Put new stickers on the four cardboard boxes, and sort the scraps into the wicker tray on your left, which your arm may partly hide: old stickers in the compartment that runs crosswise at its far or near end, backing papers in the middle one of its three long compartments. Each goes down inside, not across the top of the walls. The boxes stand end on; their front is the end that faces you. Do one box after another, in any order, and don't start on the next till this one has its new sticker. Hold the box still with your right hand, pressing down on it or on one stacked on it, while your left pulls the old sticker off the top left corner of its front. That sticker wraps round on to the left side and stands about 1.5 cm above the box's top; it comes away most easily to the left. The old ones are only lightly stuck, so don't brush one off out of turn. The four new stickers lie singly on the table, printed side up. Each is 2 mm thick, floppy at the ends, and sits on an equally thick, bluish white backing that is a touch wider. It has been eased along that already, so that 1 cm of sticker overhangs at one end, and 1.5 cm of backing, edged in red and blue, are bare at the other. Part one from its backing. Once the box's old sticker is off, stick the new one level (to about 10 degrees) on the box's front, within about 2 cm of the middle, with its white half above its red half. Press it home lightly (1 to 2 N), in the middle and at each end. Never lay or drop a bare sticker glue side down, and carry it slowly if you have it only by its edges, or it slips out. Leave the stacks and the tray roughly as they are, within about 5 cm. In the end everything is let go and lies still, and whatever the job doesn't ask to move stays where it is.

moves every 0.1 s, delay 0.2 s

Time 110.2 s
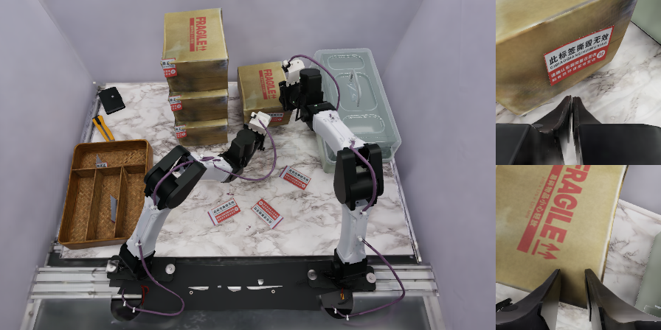C562 R531709433462546580589495544025 L515729411544517588590502456000

R498454503515500504500 L499488491
R498452503515500504500 L500492494
R498449503517500504500 L502499496
R498448504516500504500 L503506496
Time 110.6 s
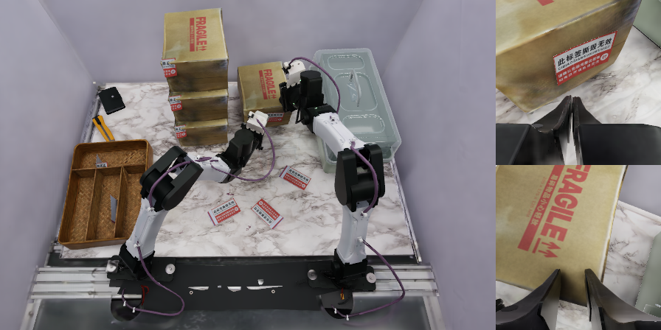C562 R531709432462544581589495544025 L513724410542515590590501457000

R498448504516500504500 L503508497
R498449505515500504500 L502507498
R498449505515500504500 L501507499
R498449505515500504500 L500507499
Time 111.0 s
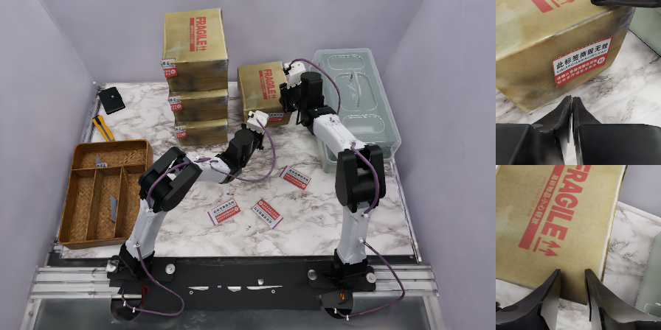C562 R531709432462543582589495544025 L514724409543514589590500457000

R498449505515500504500 L500506500
R498449506515500504500 L500506500
R498450508515500504500 L500506500
R497451510516500504500 L500506500
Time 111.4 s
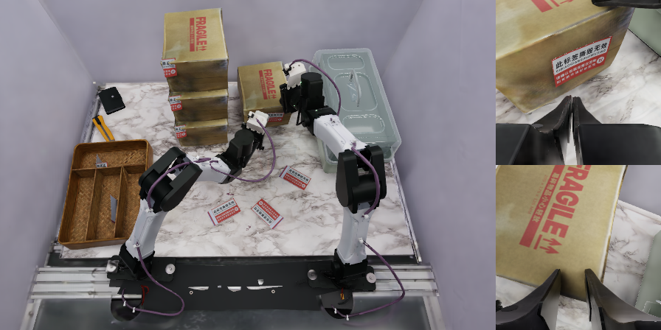C562 R532709431462544581589495545025 L514724409543515589590500457000

R497456510515500504500 L500506500
R497464511513500503500 L500505500
R498475511510500503500 L500505500
R498485509507500502500 L500505500
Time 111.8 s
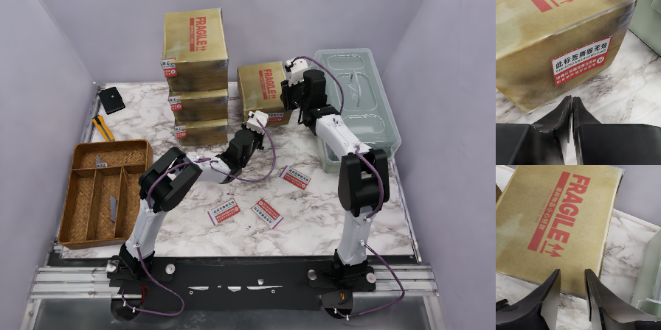C562 R531700431461537584589493544025 L514724409543515589590500457000

R498490507505500502500 L500505500
R499493506503501501500 L500504500
R499497504 L500502500
R500500503
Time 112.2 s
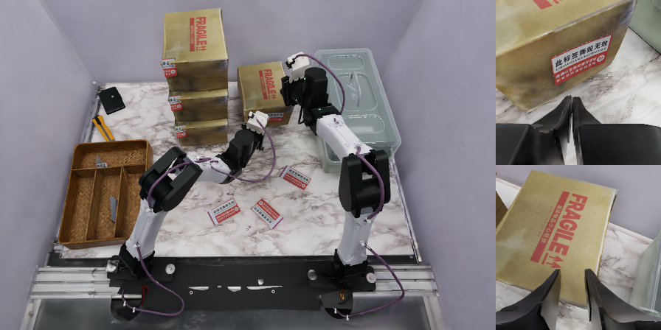C562 R531697433460532586589492544025 L514725409542516589590501457000

R500503502
R500506501
R500507500
R500507500
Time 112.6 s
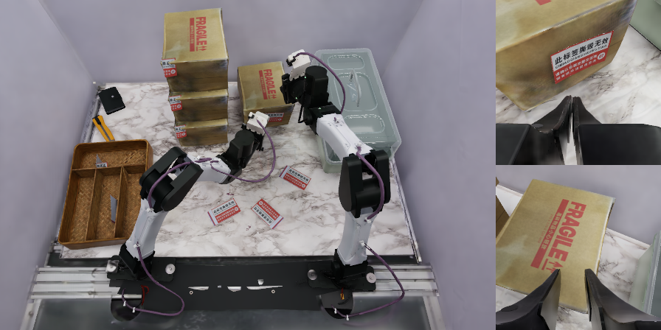C562 R531695433460530587589492544025 L514725409542516589590501457000

R500506500
R501506500
R501506501
R501506500
R501506500 L502499507
R501506500 L504498514
R501505500 L505498521
R501505500 L507497525
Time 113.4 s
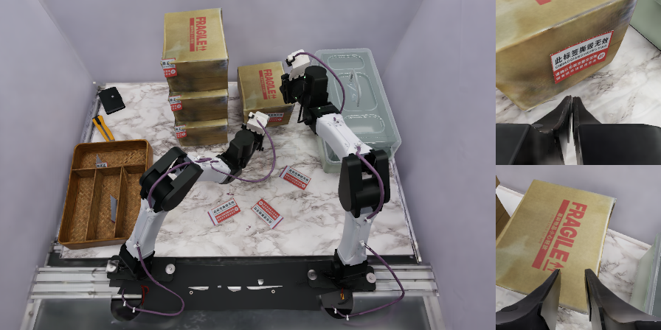C562 R530695433460530587589492544025 L515726409542516589590501457000

R501503499 L503497523
L498497522
L496497521
L497496522
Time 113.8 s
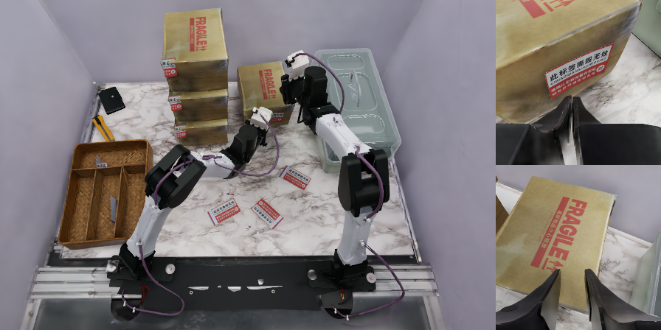C562 R531696433460531586590492544025 L517726415542516589590501457000

L498496520
L498497517
L498498511
L498497509
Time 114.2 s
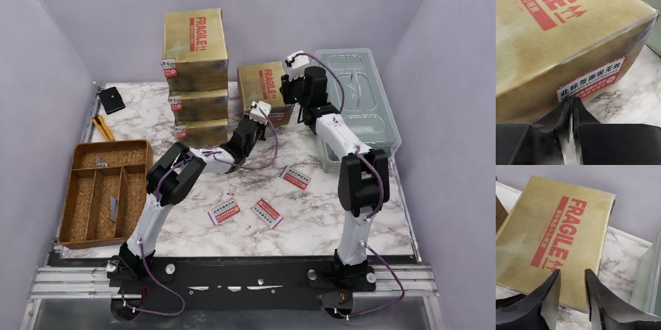C562 R531696433460531586590492544025 L516726420542516589590500457000

L495497499
L492497491
L503497489
L516493490
